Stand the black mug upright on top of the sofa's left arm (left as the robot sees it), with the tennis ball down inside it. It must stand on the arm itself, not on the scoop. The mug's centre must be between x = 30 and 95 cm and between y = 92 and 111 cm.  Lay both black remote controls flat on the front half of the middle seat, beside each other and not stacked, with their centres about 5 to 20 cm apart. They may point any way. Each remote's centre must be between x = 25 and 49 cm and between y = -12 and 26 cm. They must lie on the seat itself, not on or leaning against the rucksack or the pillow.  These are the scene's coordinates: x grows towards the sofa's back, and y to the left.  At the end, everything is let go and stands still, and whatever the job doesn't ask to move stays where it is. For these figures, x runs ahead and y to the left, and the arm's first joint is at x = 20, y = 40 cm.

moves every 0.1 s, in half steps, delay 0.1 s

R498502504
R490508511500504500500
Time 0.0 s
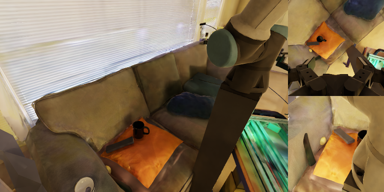C533 R547498444497600501600503505085

R480518525500508500500
R468530535500514500500
R457544547499518498500
R445558555497522499500
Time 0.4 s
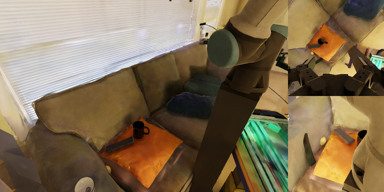C533 R541503451497600501600503498085

R435572562497526499500
R426586563498530501500
R417602559499534498500
R411618554497536499500
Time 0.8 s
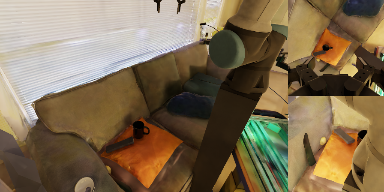C533 R528518463497600501598503479085

R404634546497538499500
R401648539497538499500
R399664525499540498500
R402678511499542498500
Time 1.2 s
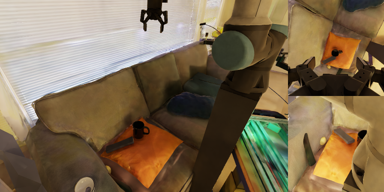C533 R513540470498600500591502458085

R407688494499544498500
R415696477497544499500
R424700461497544499500
R436704446497544499500
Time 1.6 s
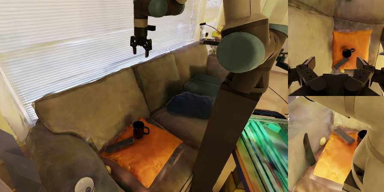C533 R496574469498600501576502435085

R448704431498542497500
R464700419498542497500
R477692410499540498500
R492682405499540498500
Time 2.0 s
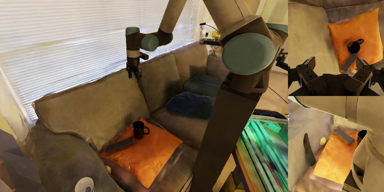C533 R486611457499600500555501416085

R505670401499536498500
R516656401499534498500
R524640405499532498500
R530624411499530498500
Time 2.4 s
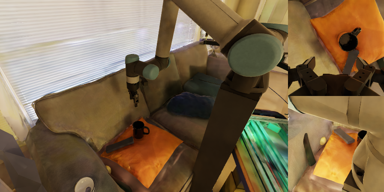C533 R487641440499600500534501406085

R533608419499526498500
R532588429499520498500
R531570441499516498500
R526550456499512498500
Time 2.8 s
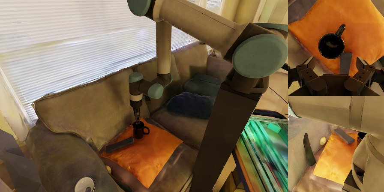C533 R492660427499600500518500402085

R517532472499508498500
R509514485
R505506492
R504502495
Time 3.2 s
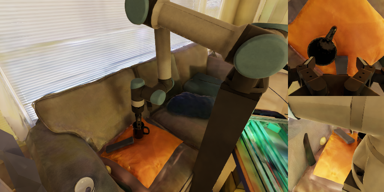C533 R494665423500600500514500401085

R504502495
R504502495
R503502498
hold
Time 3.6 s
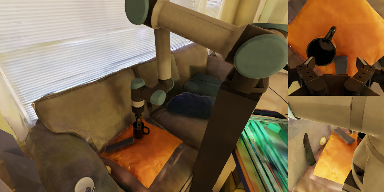C533 R494665422500600500514500401085

hold
hold
R501502502502504503460
R501504502503510505460
R501512504503514508460
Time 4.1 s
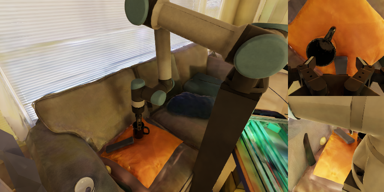C533 R494665422499600500513500401076

R501520504503514508466
R501528504502508506480
R499530503501504502492
R498532504
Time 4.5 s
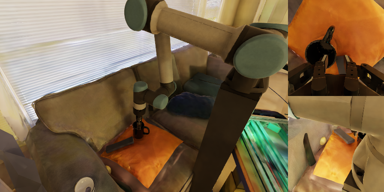C533 R495669422495600502506502400034

R498532504
R497532502
R497532502
R497526502
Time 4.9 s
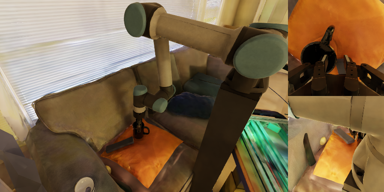C533 R494676423496600502505502400034

R497520502
R497512502
R497510502
R498506501
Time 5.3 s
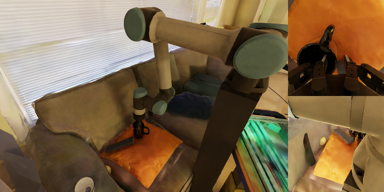C533 R494678423496600502505502400034

R498504501
hold
hold
R498498501500500500466
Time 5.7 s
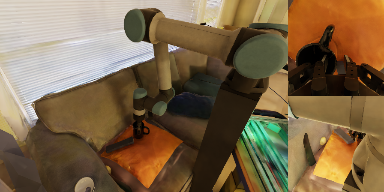C533 R494679423496600502505502400034

R498498501500500500466
R498498501500500500468
R498498501501500502483
R498498501501500502494
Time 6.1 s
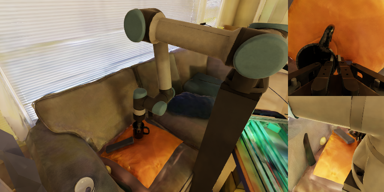C533 R494679423496600502505502400006

R498500501500500500494
R500500500500500500494
hold
hold
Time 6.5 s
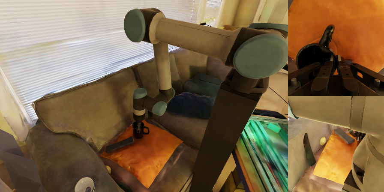C533 R494679423495600502505502400006

hold
hold
R500488500
R500478500
R500468500
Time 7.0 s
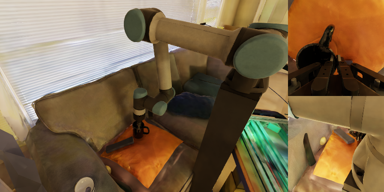C533 R494678423495600502505503400006

R498466501
R498464501
R497464502
R498466501
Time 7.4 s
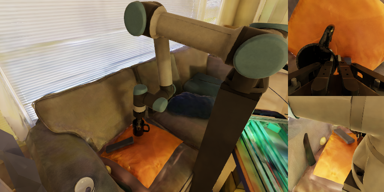C533 R494672423495600502505502400006

R498464501
R498464501
R497464502
R497464502
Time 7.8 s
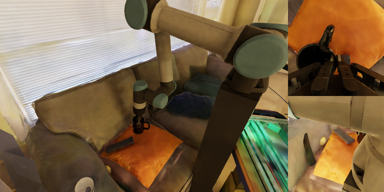C533 R494666423495600502505502400006

R498464501
R498464501
R498464501
R497464502
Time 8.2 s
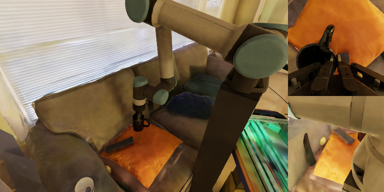C533 R494661423495600502505502400006

R497464502
R498464501
R498464501
R498476501
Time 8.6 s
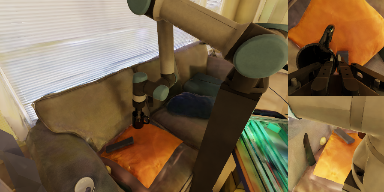C533 R494654423495600502505502400006

R498488501
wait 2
R497498502
R497498502
hold
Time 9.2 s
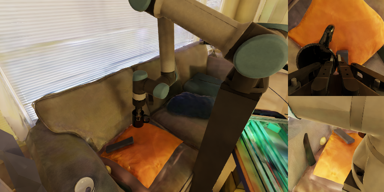C533 R494653423495600502505503400006

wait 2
R488500496500496500494
R459500484499488498494
R414496463499478498494
R369490435499468498494
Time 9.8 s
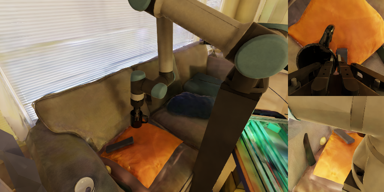C533 R490652421496600502510502401006

R337478404499458498494
R316462369501450497494
R312440336501448497494
R321422307501448497494
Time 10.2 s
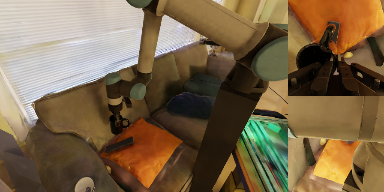C533 R460648402497600500536501407006

R343410290499448496494
R373404287501452497494
R406408306501458497494
R438420342502470499494
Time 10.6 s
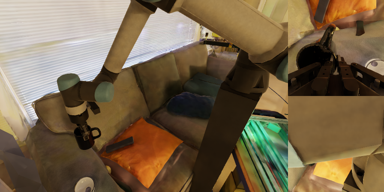C533 R433632365500600500563500423006

R465448399500480500494
R485474455500492500494
R496492491
R497496499
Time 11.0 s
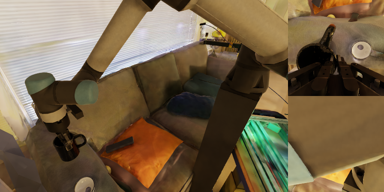C533 R427624348501600500572499430006

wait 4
R500502500
R500506500
R500518500
R500530500
R503540501
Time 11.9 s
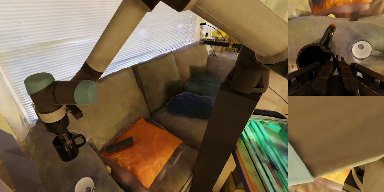C533 R426625348500600500572500430006

R503540501
R503542501
R503542501
R504542499
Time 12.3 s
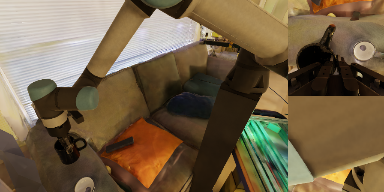C533 R426630348500600500572500430006

R504542499
R504542499
R504544502
R506544501
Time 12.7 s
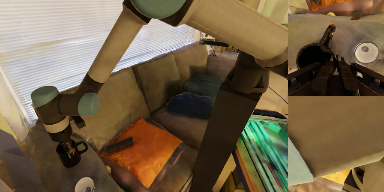C533 R426637348500600500572500430006

R506544501
R504536502
R503530501
R503524501
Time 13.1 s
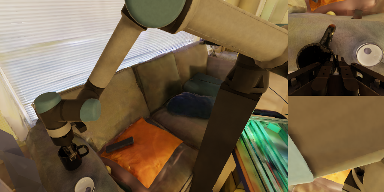C533 R426641348500600500572500430006

R506522501
R506516501
R506514501
R506512501
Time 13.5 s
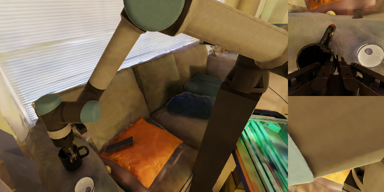C533 R426643347500600500572500430006

R506512501
R504512502500500500520
R504512502500500500520
R504508502500500500520
R504504502502500499509
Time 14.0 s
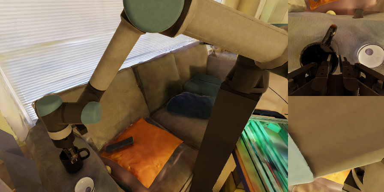C533 R426644347500600500572500430021

R504504502
hold
hold
hold
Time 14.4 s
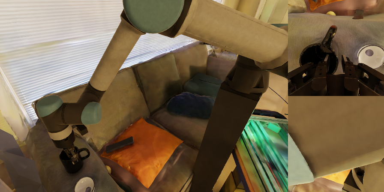C533 R427644348500600501572500430026

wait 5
R500488500
R500476500
R499464498
R497462499
R494470499
R494470499498500501540
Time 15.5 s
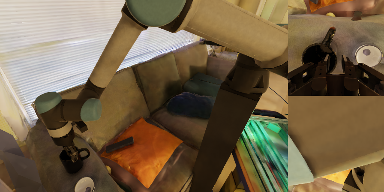C533 R427640348501600501572500430026

R494466499498500501540
R494456499498500501540
R494456502501500502538
R494456502501500502527
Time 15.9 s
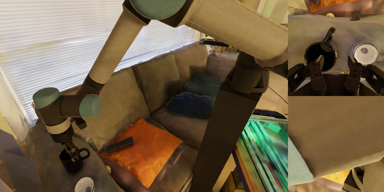C533 R427636348501600500572499430057

R494456502501500502515
R494456499
R494456499
R494468499
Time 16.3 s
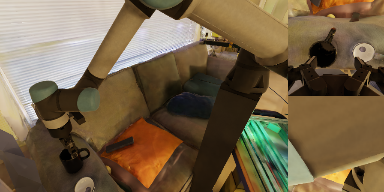C533 R427630348501600500572500430078

R494480499
R494488499
R494488499
R497492499
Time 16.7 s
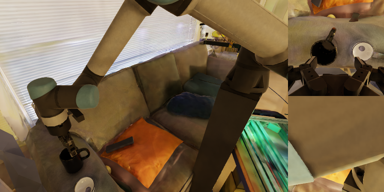C533 R427627348500600500572500430078

R497494499
hold
hold
hold
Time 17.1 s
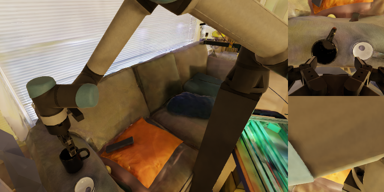C533 R427627348500600500572500430078

hold
R503504505
R510518520498500504500
R523538542497500507500
R537554564497500509500
R554564579495500510500
R569566584496500512500
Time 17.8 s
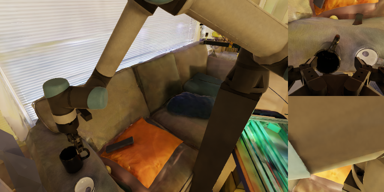C533 R431632355495600499572503431078

R579562584497500514500
R584554577499500513500
R582544571499500513500
R575534556498500511500
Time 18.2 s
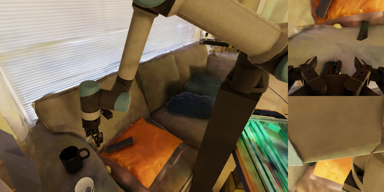C533 R446642371484599498572510431078

R562526543498500508500
R543518525
R523512514
R512510504
